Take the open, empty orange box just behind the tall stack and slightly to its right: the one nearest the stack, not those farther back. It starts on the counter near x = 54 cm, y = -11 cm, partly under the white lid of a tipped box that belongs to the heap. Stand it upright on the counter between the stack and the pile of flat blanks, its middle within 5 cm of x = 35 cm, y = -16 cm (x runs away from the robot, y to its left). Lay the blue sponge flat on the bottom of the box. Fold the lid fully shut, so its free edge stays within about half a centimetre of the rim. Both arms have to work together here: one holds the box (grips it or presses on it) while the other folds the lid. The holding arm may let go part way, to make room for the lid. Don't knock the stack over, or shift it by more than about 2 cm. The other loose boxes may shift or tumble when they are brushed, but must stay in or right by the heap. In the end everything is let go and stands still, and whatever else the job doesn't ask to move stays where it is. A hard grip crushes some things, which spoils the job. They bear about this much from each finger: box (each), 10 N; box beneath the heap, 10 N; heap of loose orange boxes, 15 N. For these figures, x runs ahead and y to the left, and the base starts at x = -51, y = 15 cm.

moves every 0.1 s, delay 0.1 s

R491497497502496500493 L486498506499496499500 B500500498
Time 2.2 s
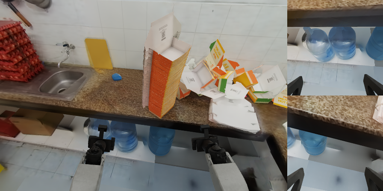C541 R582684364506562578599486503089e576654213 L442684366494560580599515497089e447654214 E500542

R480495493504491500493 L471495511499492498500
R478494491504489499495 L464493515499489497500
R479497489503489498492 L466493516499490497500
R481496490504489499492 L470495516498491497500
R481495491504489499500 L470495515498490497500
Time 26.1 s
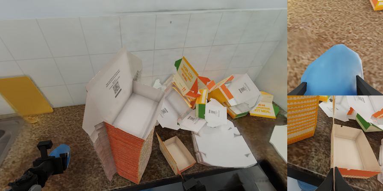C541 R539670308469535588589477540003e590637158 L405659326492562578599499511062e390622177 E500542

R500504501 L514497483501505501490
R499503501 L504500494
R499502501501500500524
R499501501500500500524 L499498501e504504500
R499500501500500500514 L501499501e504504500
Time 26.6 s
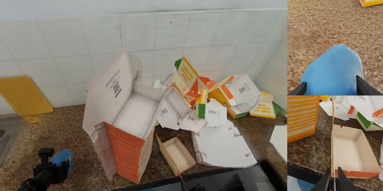C541 R539671308469535588589477540018e589636158 L409659321495561579600500507062e388617171 E500542

hold
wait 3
R502499494
R504496489
R505494486
R505495484
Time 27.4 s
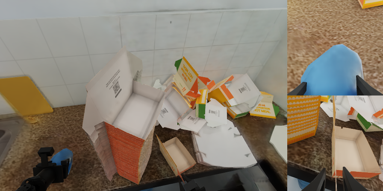C541 R539669307469534589589478540025e589636157 L409658321495561579600499507062e389618171 E500542

R506495487
R506495490
R504496492
R504497493 Le505504499
R504497493e512494497 Le506505499
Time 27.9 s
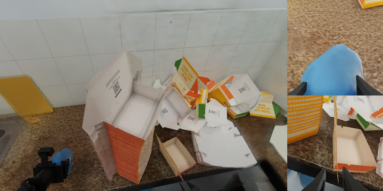C541 R540667301469535588589478540025e592632152 L409658321495561579600500506062e389618171 E500542

R504496493e514493497
R503497494
R502499496
R502501498
hold
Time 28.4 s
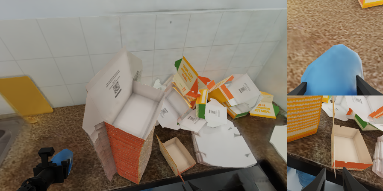C541 R542666300469535589589477540025e595630150 L409658321495561579600499507062e391619171 E500542

hold
B497497499
B493494497
B489492497
B485490496
B483489496
B483488496
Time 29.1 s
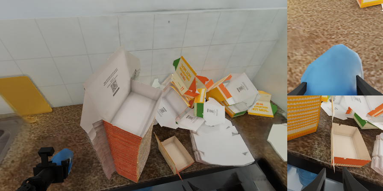C541 R542666300469535589589477540025e595630150 L409658321495561579600499507062e391619171 E500542

B483488495
B483488495
B483489495
B483489495
B483489495
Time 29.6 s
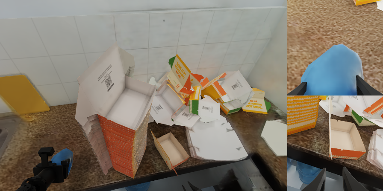C541 R542666300469535589589477540025e595630150 L409658321495561579600499507062e391619171 E500542

B483489496
B483489496
B482488496
B482488495
B482488495
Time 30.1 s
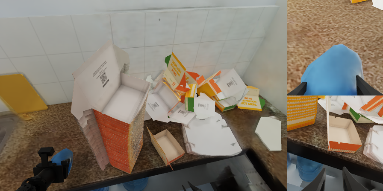C541 R542666300469535589589477540025e595630150 L409658321495561579600499507062e391619171 E500542

B483488495
B483489495
B483489496
B483489496
B483489495
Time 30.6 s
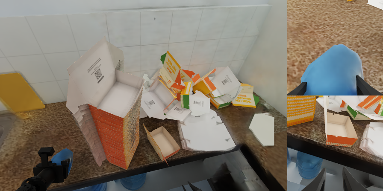C541 R542666300469535589589477540025e595630150 L409658321495561579600499507062e391619171 E500542

B483489495
B483489495
B483488495
B483488496
B483488496
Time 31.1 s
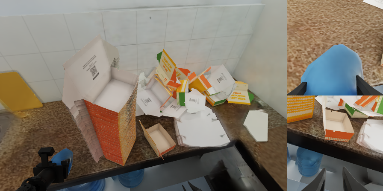C541 R542666300469535589589477540025e595630150 L409658321495561579600499507062e391619171 E500542

B482489495
B482489495
B482489495
B483489495
B483488496
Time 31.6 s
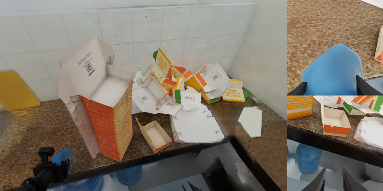C541 R542666300469535589589477540025e595630150 L409658321495561579600499507062e391619171 E500542

B483488496
B483488496
B483488496
B483489495
B483489495
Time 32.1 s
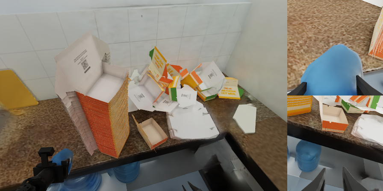C541 R542666300469535589589477540025e595630150 L409658321495561579600499507062e391619171 E500542

B483489495
B483489495
B483489496
B483488496
B483488495
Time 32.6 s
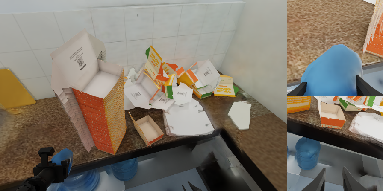C541 R542666300469535589589477540025e595630150 L409658321495561579600499507062e391619171 E500542

B483488495
B483488495
B483489495
B483489496
B483489496
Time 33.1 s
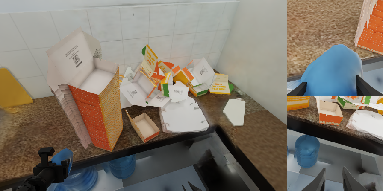C541 R542666300469535589589477540025e595630150 L409658321495561579600499507062e391619171 E500542

B483489495
B483488495
B483488495
B483488495
B483489496
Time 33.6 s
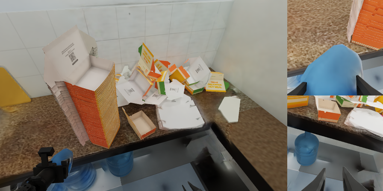C541 R542666300469535589589477540025e595630150 L409658321495561579600499507062e391619171 E500542

B483489496
B483489495
B483489495
B483488495
B483488495
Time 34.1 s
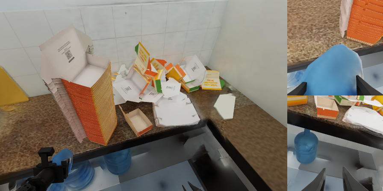C541 R542666300469535589589477540025e595630150 L409658321495561579600499507062e391619171 E500542

B483488496
B482488496
B482489496
B483489495
B483489495
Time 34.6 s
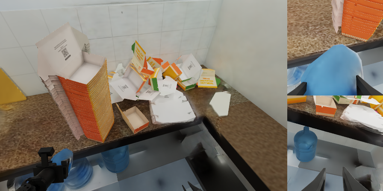C541 R542666300469535589589477540025e595630150 L409658321495561579600499507062e391619171 E500542

B483489495
B483488495
B483488496
B483488496
B487491497
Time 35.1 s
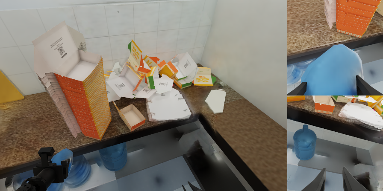C541 R542666300469535589589477540025e595630151 L409658321495561579600499507062e390619171 E500542

B492494498
B496496499
hold
hold
hold
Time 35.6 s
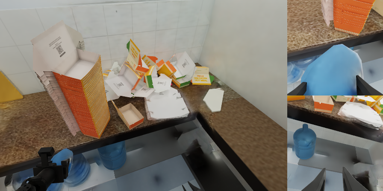C541 R542666300469535589589477540025e595631152 L409658321495561579600499507062e391621172 E500542

R500499513498499499500 L513500507
R500499526496497499500 L526500514
R500496536497496500500 L534498520
R502494526 L519495515
R502497523498497499500 L518494515502501500490
R500502525495496499500 L524497516
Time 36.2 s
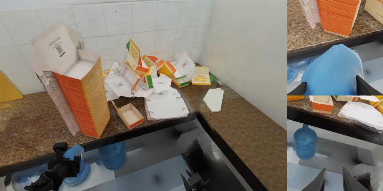C541 R542665310465540585587479545025e596637163 L419659327494561579600500507062e395627179 E500542

R501500533496496499500 L534498519
R501493526 L520495514
R500495523498497500500 L518495514e501508519
R500501525495496500500 L524499516500500501490e503509524
R501501533495495499500 L535498520
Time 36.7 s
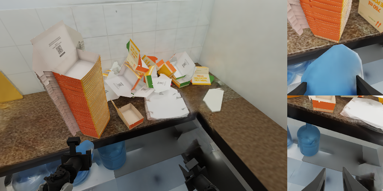C541 R542666321460545580584482552025e598642174 L432659333495561579600500506062e399633187 E500542

R501494526 L518493516
R501494525499498499500 L518496515501500499490
R500500526496496500500 L524500515e508509523
R500502531495495500500 L533500519e512512529
R503494526 L520495515
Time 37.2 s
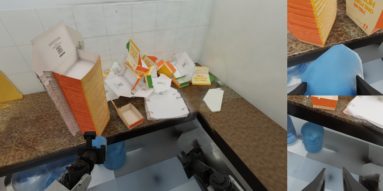C541 R541667335454552572579486559025e601646192 L448659340498562579600500503062e404639198 E500542

R502494525499498499500 L518495515
R499500525496496499500 L523499516
R500502531494496499500 L534501519
R503493526 L523497514
R501493525499498499500 L519496515
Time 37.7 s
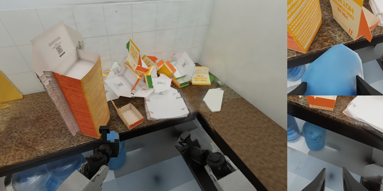C541 R542666347452556568577488563025e603648207 L459658346498561579600499503062e412644208 E500542

R499499526497496500500 L523500516499499501490
R500502532495495499500 L533501520
R502495525 L526497514
R501492526499498499500 L520497514500498499490
R498497527496497500500 L521501516
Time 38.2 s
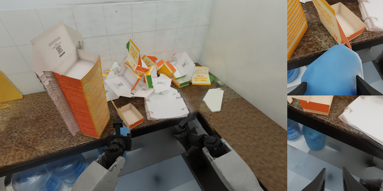C541 R543663360449559563573490568025e604646224 L470659353496562578600500505062e424649217 E500542

R497502532495496499500 L532502520499498499490
R500494525 L526498513
R499492525499498500505 L522498513500498499490e533507512
R496498526496497500505 L524501516499497500490e541507514
R496502532495497499500 L534504519498497499490
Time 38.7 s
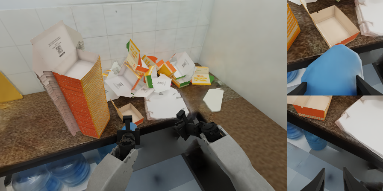C541 R541665370446563556569494572027e604644237 L480659360493562578600501508062e435651224 E500542

R498494524 L530499513
R495491525499498499500 L523498514499498499490e535502512
R490497526497497499500 L521501517498496500490e543501513
R490502531495497499500 L534504520497496499490
R493494523 L532499513
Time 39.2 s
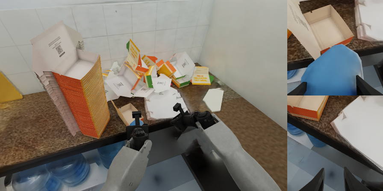C541 R539667384445568548565499576028e601639253 L494662368489566575599501514062e455653231 E500542

R491491524499499499500 L520498518499498499490
R485497525498498499500 L512503527498494500490e539493521
R484502529497498498500 L516505532496494499490e546489526
R477496528498499499500 L514502533496495497490e540488529
R474492528499500498500 L502501534496495497490
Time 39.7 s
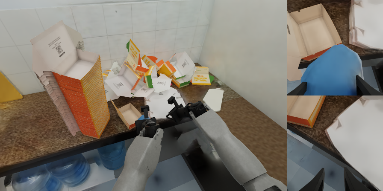C541 R534666396446571544564501577028e595634267 L503664379486570570598500520062e471650241 E500542

R473495524 L488502532496494499490
R480497514499499499500 L485503521497495500490
R486498511 L492501515498498499490
R487500511499500499500 L493503512498498499490
R489501511 L492503512497498499490
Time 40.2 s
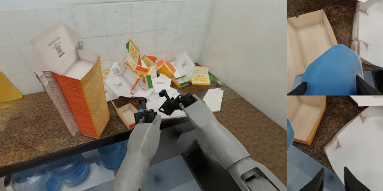C541 R525664403446573543563501578028e587630276 L497665390482573566596500527062e477646251 E500542

R489500509499500499500 L491500512
R487497507 L493498510499498500490
R490496506 L495500507
R493499505500499499500 L496502506
R494501505 L496501506499499499490
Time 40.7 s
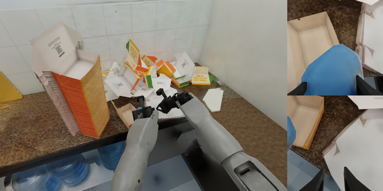C541 R522665407447574542563501577028e582628280 L494666394480575564596501529062e477643256 E500542

R493500505 L494501507
R491498505500500499500 L494500507499498499490
R493498503 L498500504
R496498501
hold
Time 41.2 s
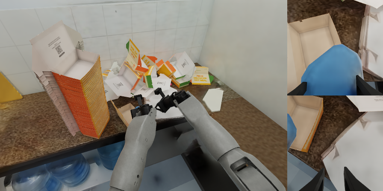C541 R520665409448575541563501578028e581627282 L491666396480576562595500531062e477642259 E500542

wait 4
L490503511498497499490
L479506522496494498490
L480503521496495499490
L481501522496495499490
L480506524495493498490
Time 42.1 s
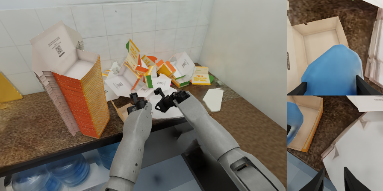C541 R520665409448575541563501578028e580627282 L484669404477580556593500538062e478637267 E500542

L485507519496494498490
L484509516495492497490
L482518515493490495490
L489527510492490495490
L491526506494491497490
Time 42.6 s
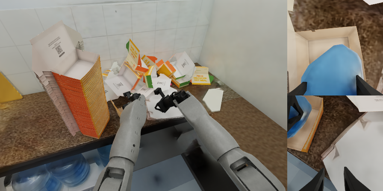C541 R520665409448575541563501578028e580627282 L476677411475587543586500551062e479629278 E500542

L498524503497494498490
L501524501498497499490
L501517501498499499490
L500512500498499499490
L498503501499499499514
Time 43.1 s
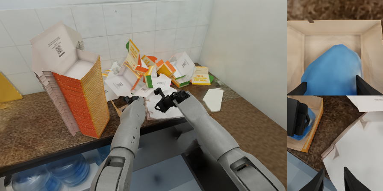C541 R520665409448575541563501578028e580627282 L475689411474590535582501557062e480624284 E500542

L499499502500500499514
L499499502501500500510
L499499501
hold
hold
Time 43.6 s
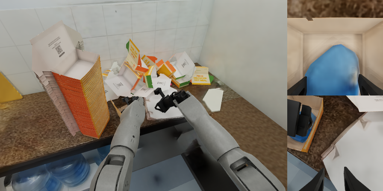C541 R520665409448575541563501578028e580627282 L475689411475590535582501558073e480623285 E500542

L498494501501500500505
L499488501502500501505
L500481501504501503510
L502480499505502504508
L511471496507508505505
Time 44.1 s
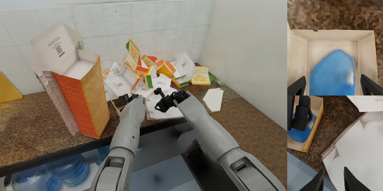C541 R520665409448575541563501578028e580627282 L474681413472587541582499557084e479626282 E500542

L517463494509513506500
L515458490511514506500
L509458488512514506500
L502458485512513506495
L499458484511513506495
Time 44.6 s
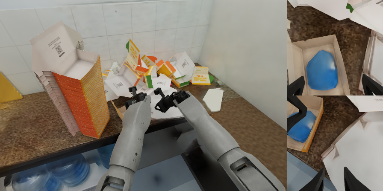C541 R520665409448575541563501578028e580627282 L484659409478574563594498534083e476635271 E500542

L497475489506508504500
L494493495502502502500
L497503499
hold
hold
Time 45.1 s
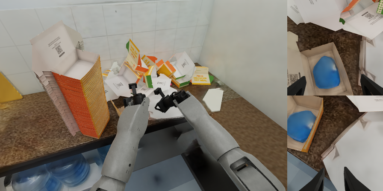C541 R520665409448575541563501578028e579627282 L484651407481569569596499528080e469640265 E500542

R487505498498504501500 L490497489500503501482
R475510495496508502500 L481491479501507501482
R462511492496508503500 L472490473501507501492
R459516488495509503500 L467494474500506501482
R459516488494510503500 L470497476500506501482
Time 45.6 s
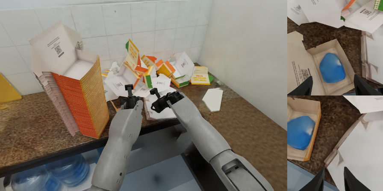C541 R510668408454576545573503569028e570629281 L476649398487569571598498519052e458643259 E500542

R463514489495508503500 L472496480500506502491
R467517495495506502500 L470498478500506502483
R470521500494506500500 L466499476500506502483
R482517501495504500500 L474501482499504502491
R484511504496500499500 L478511485499504501486e458494487
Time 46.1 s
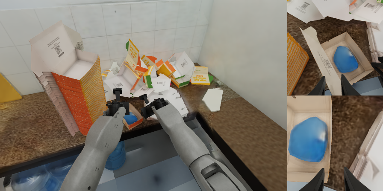C541 R497678405459580543580510559028e555630279 L465647389493569572600499510023e437644253 E500542

R490510509496500498500 L484516486499504500486
R495509511497500498500e495482519 L484515487499503501493
R496504507e501488513 L489518492e472492493
R500503505 L498516498e476491500
R503502505 L498513501
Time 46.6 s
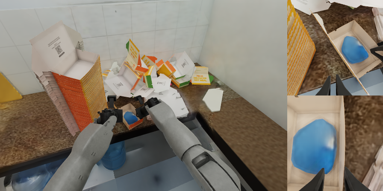C541 R491682408459583539580511560028e549624285 L461656383498571570600500503008e422642247 E500542

R503504502499501499500 L494509503500500500500
R501503501 L498507502
R501502502 L499507501e488493505
R500501502e505496505 L499507501e486491505
R498500502e505495506 L496506502499500501500
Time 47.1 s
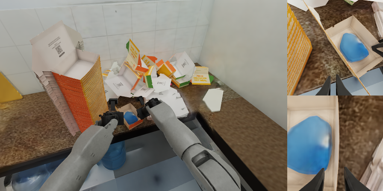C541 R492685408461584538581511558028e549623286 L462661383500572570600499502008e417640248 E500542

R501498504 L494503503
R503499504500500500487 L498501502
R504502503500500500487 Le489493504
R503501503500500500482 Le489493504
R502500502500500500491 L496497502
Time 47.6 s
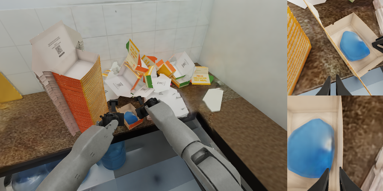C541 R491685409461584538580511559008e550622288 L462662383499572569600499502008e414638249 E500542

R501499501 L494497502
L498499501
hold
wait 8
L507494505500498500500
R500500500500501500500 L516488510501497500500
